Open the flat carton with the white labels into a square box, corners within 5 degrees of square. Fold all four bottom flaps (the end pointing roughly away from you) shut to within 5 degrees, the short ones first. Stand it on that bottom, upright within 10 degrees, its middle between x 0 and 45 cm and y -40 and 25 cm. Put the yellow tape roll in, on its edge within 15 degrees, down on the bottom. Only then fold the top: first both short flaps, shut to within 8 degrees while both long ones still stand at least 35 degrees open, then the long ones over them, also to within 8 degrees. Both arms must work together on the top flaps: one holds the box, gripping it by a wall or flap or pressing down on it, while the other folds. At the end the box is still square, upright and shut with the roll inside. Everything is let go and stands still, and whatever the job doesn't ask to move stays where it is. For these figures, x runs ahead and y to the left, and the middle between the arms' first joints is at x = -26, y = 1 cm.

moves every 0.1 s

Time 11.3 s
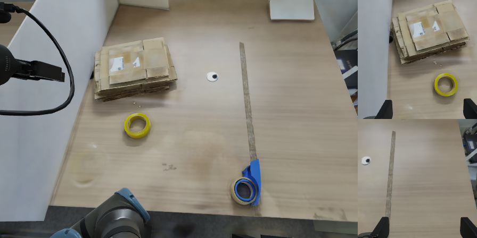C563 R600589312506586550600498491087 L417593328505588547599500489088

R491506509499499501500 L499505506498503501500
R483512517498498502500 L498511512497505503500
R467522532495497503488 L497520523494510506494
R459528540494496504488 L497525529493513507494
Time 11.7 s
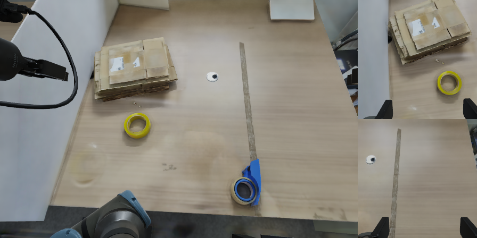C563 R592594319503588547600501493081 L416598333504591542598504481084

R451532547493496504476 L496530534491515507491
R452531547494496505488 L496529533492515508500
R451531548493496505477 L496529533492515508493
R452531548493495505488 L496528533492515508500
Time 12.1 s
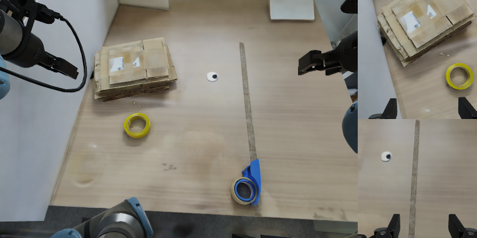C563 R575606336495592539600506498057 L415609345502595531592510462076

R452531547493495504476 L495528534492515508493
R452530547494496504487 L495528534492515508500
R452530547494496505476 L496529534492515508493
R452531547493496505487 L496529534492515508500
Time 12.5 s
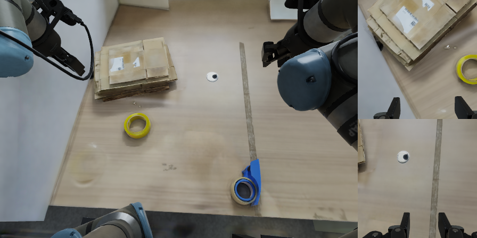C563 R558617353488594531599512503034 L413619357497598521582514445069

R452531547493495505476 L496529534492515508493
R452531547493495504487 L495528533491515508500
R452531547494495505473 L495528533491514508493
R451531547494496505484 L496529534491515508500
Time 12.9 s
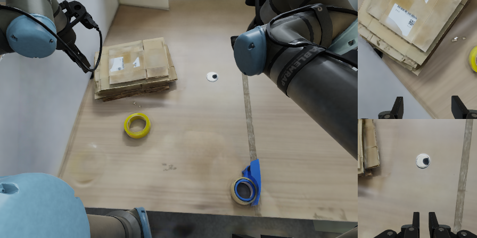C563 R540629370481596522598518508007 L411630369490599511569515429061

R451531547494496505485 L496529534492515507493
R451531547493496504500 L496529534492515507500
R452532547493495504500 L495529534492515508493
R452532546493495504500 L495529534492515508500
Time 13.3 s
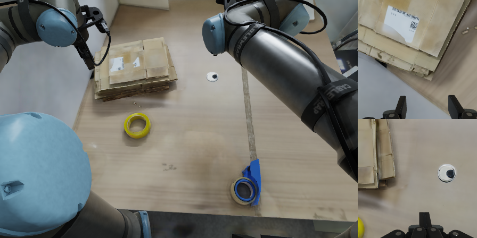C563 R523640387474596512596524511000 L409640382482598503552512416054

R452532546493495505500 L495529534492515508492
R452532546493496505500 L496529534492514508500
R453532546493496505500 L496529534492515508493
R452532546493496504500 L496529534491515508500
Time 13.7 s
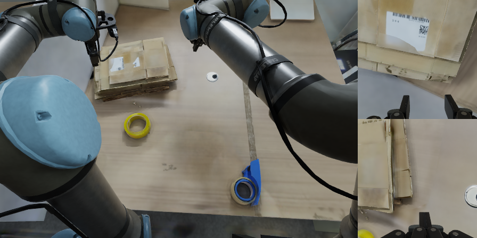C563 R506652404468595502594531514000 L408651394473596498535508406046

R453531545494495504500 L495528533492515507493
R455530543494496504500 L496527531492514507500
R466523532495497504500 L497520523494510505495
R476517523496498502500 L498514517496507504500
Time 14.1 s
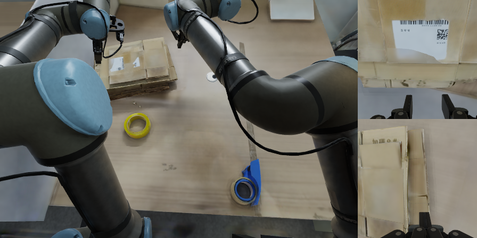C563 R491661418464593494592537515000 L406659404464593494519501402040

R489508509 L499507508498503502500
R495504504 L500504504
hold
hold
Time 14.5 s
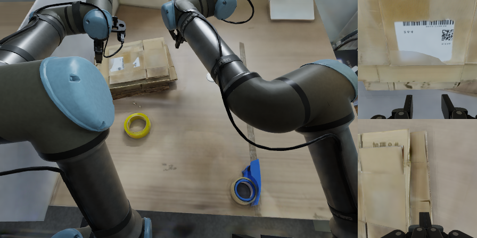C563 R489663420464593493592537516000 L406661405463593494517500402040

hold
R499507500501500497500 L500510499500500498500
R500516499502500493500 L499520498501500496500
R501531498503500487500 L499531498501500495500
R501540497503500483500 L498534498500500496500
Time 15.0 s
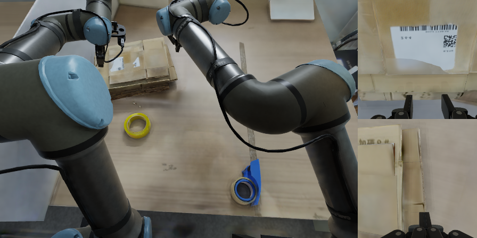C563 R489670420473596495595527517000 L406668405467594494517500401040

R500534498502500487500 L499527499
R500528498501500492500 L499519499
R501514499 L506509501501500497500
R500508500 L514505501501500494500
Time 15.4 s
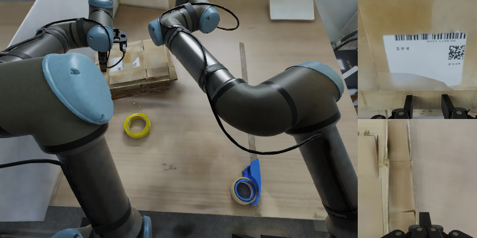C563 R489678419483598497597517517000 L407674405470595495517500401040

R500502500 L519502502502500492500
L519500503501500492500
L519499504502500492500
L520499503501500492500
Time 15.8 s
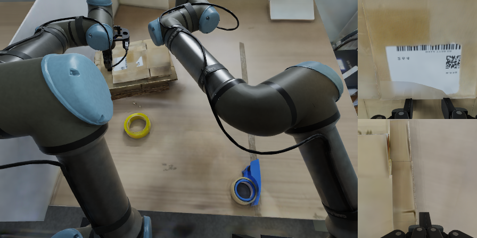C563 R489678419483599497597517517000 L414675406480598496517500401040

L520500503502500492500
L520500503502500492500
L516499503502500494500
L513499501501500496500
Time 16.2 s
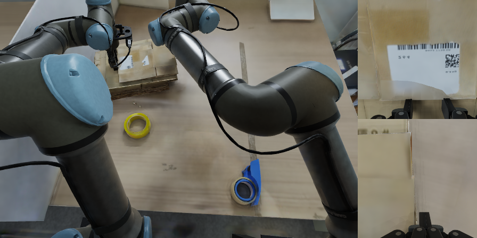C563 R489678419483599497597517517000 L420675407488599498517500401040

L508497501
L507496501
L507494501
L507493501
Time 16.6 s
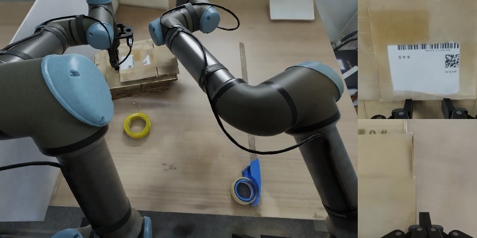C563 R490678419484599497597517517000 L421675407489599498518500402040

R497500499499499502500 L507490501
R497500499499499503500 L507488501
R496499499499499507500 L507484501
R495499499499500509500 L507481502
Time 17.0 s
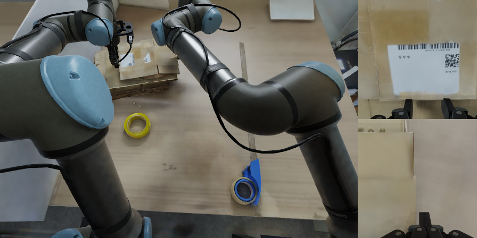C563 R490679419479598496596521517000 L422671408489599498517500402040

R494497499498500515500 L511477502
R494496499497500520500 L513474502
R495496499496500523500 L518472503
R496496500496500522500 L520473503
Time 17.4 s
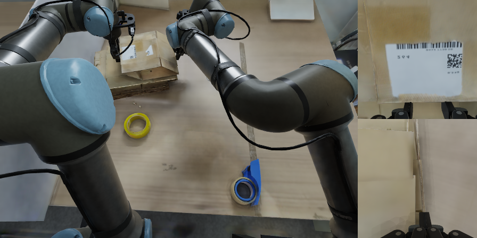C563 R488679419457590492588544515000 L427662408489599498517500401040

R498496501497500521500 L522475504
R499500500497500520500 L522477504
R499500500498500516500 L524482505
R499500500498500513500 L524486504
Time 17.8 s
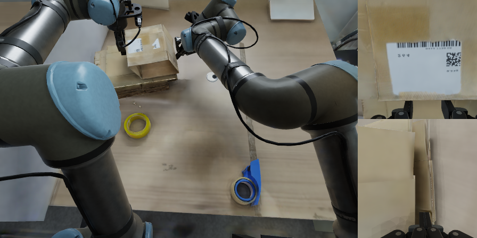C563 R488678419437577489576564513000 L435654410489599498517500401040

R500500500499500507500 L522493503
R501501500499500503500 L518495503
L512499502
L508499502
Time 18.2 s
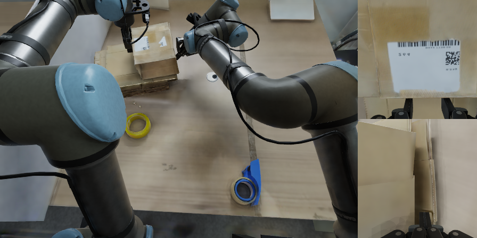C563 R488679419434574488573567512000 L441653411489599499517500401040

L503501500
hold
hold
hold
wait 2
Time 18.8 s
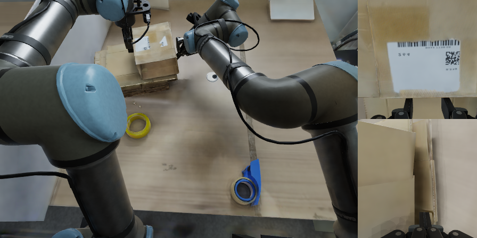C563 R488678419434574488573567513000 L442653411489599498517500401040

R509490501 L499488497502500500500
R517480502 L498477494504500500500
R531463493501503502500 L506476485513501501500
R537452483502505505500 L515484477520501501500
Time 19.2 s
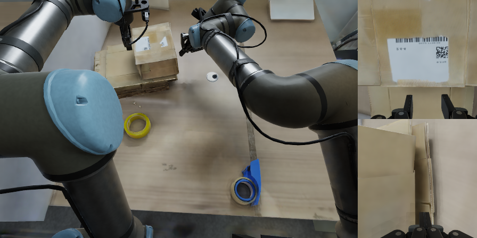C563 R495671418433574489573568512000 L443647408489599508517510402040

R539450466502509508500 L524492471526502502500
R534453459501510509500 L525494471526501501500
R532457451501512510500 L526497471526501502500
R532456452502511510500 L526497471525501501500
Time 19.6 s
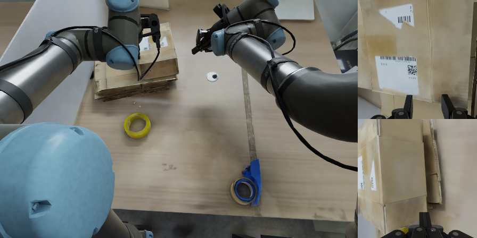C563 R508655403425566500566575504000 L452646397487591540515541410040

R532457451502512510500 L526496472525502502500
R532456452502511510500 L525496472525502502500
R532457451501512510500 L525497472525501502500
R533457452502511510500 L525498472526501501500
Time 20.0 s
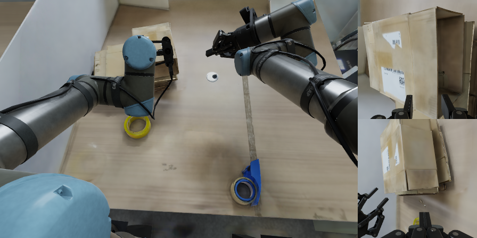C563 R519640385418556513556583497000 L462645387487573567512568428040

R532457452502512510500 L521500480526501502495
R532458452502511510500 L518504487525501503495
R532457451501512511500 L513510498524500504500
R533458451501511510500 L510513503524500504500
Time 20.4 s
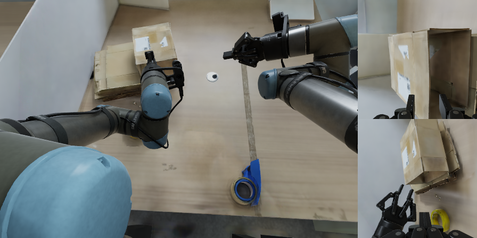C563 R531625368414544526544590491000 L468646383485547587508588453034

R533458451502512510500 L508515507524500504500
R532458451502511510500 L508514507523500504500
R531459452502511510500 L506510506518500503500
R531460454501511510500 L504507504512500502500
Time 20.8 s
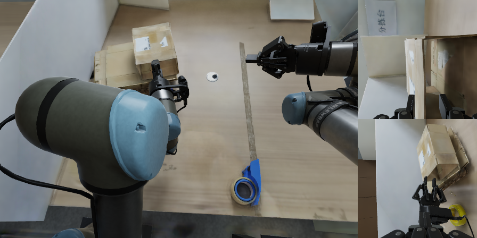C563 R543610351414533539531594488000 L470650386484522596504597478034

R523470465501508507500 L502503502505500501500
R516479475501506505500 L501502501
R506491488
R503496494
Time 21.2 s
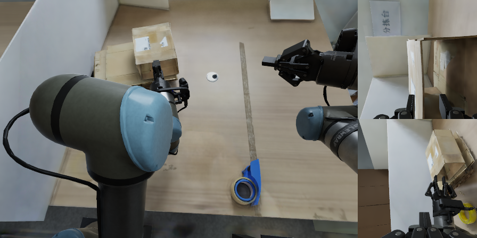C563 R548603343415528546524596487000 L471651386484519597503598481034

hold
hold
L498500515502500501500
L496500529504500501500
L494501541506499501500
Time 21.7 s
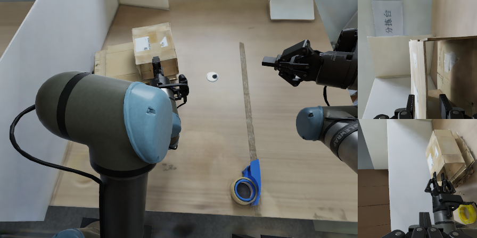C563 R548603343415528546524596487000 L470651392483516597503599484034

L494502541506499501500
L495502537505499501500
L495501532504500501500
L497501522
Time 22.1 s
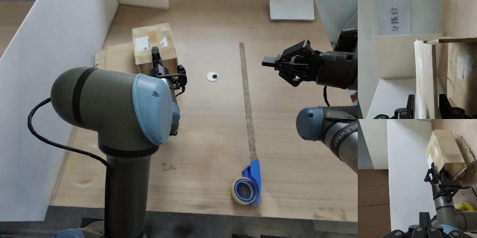C563 R548603343415528546524596487000 L468651405482510598502600490034

L497501515
L499500506501500500485
L499499503501500500485
L500499501501500500467
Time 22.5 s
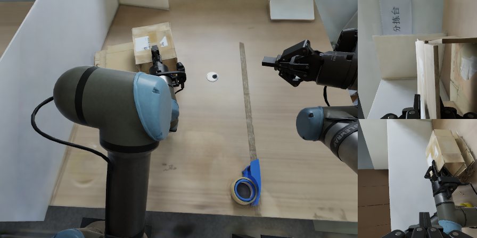C563 R548603343415528546524596487000 L468651408482509598501600492019

L500499500500500500480
L500499500500500500482
L500500500500500500495
L500500500500500500495
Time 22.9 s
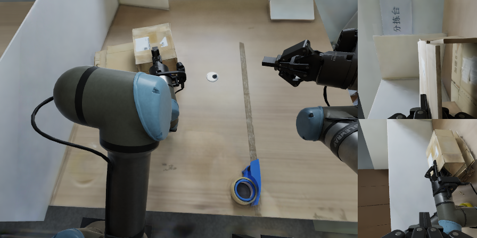C563 R548603343415528546524596487000 L468651408482508598501600492005

L500500500500500500495
hold
hold
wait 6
L500486498
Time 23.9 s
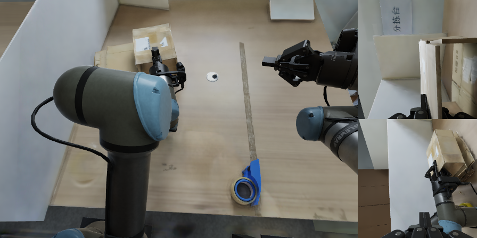C563 R548603343415528546524596487000 L468651408482509598501600492004

L501473495
L502448491499500500496
L503434488499501499496
L508432485493507495496
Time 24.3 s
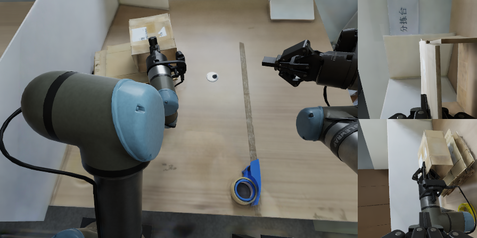C563 R548603343415528546524596487000 L468633405484511598502599489004

L514443484487513492496
L517465485482518489496
L518481487480519489496
L518494489479520488496
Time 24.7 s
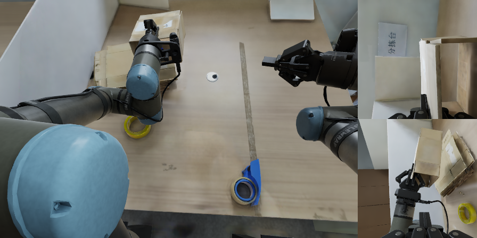C563 R548603343415528546524596487000 L475622400508534594510593466004

L518494489479520488496
L517494489480519487496
L518492489480519488496
L518492489480520488496
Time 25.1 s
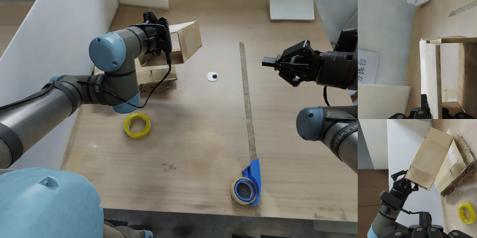C563 R548603343415528546524596487000 L481620395536554576511579439004

L518491489479520488496
L517492489479520488496
L518491489479520488496
L517492489480520488496
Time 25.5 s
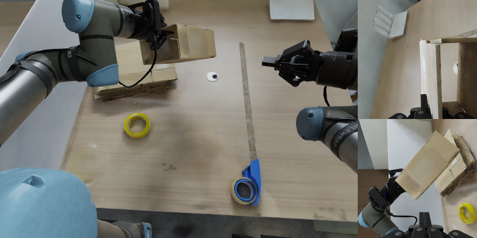C563 R548603343415528546524596487000 L488618391562563547503558418004

L517493489480520488496
L517493489480520488496
L517493489479520488496
L517493490479519488496
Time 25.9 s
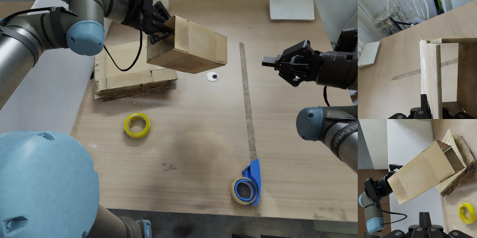C563 R548603343415528546524596487000 L495615387579560512488535407004

L517493490479519488496
L517493489479520488496
L517493489479520488496
L516493489480520489496
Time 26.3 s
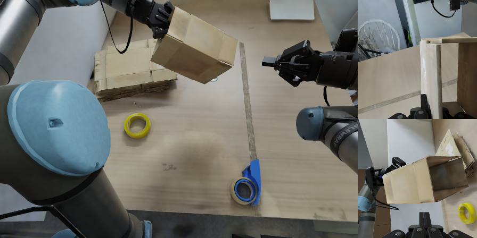C563 R548603343415528546524596487000 L500613382586546477468512406004

L516494490481519489496
L512495493486514492496
L509498495490509494496
L504500498496504497496
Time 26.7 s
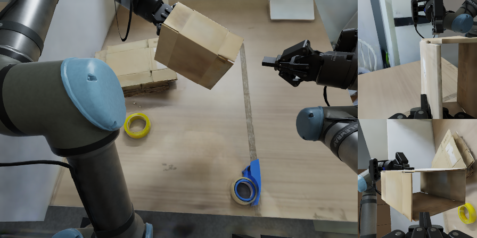C563 R548603343415528546524596487000 L504611380584532456454500411004

L502501499499502499496
hold
hold
hold
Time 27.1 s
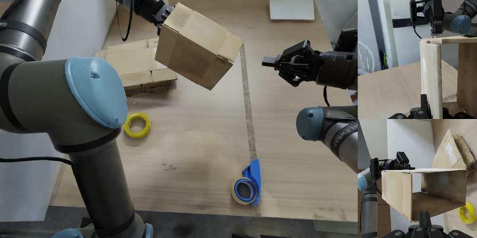C563 R548603343415528546524596487000 L505611380584531455453500412004

hold
R487515515
R475529530
R462537541
R460531541
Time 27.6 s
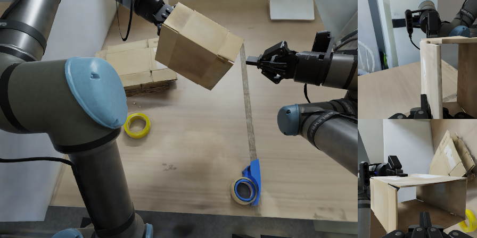C563 R539612353415527546524596487000 L505611380584531455453500412004

R466523538
R475518536
R490510528
R498506523
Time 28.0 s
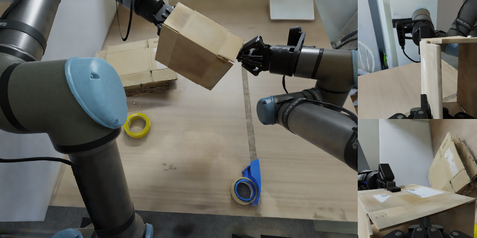C563 R532618364415527546524596487000 L505611380584531455453500412004

R494502493
R483501468
R473500447
R473498447
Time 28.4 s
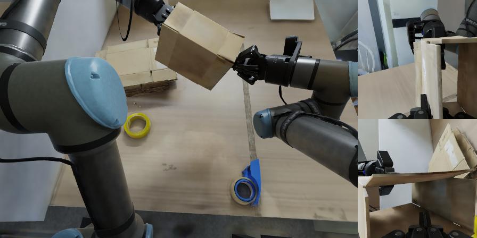C563 R526618353416528546524596487000 L505611380584531455453500412004

R480496459
R488495471
R511490493
R529486504
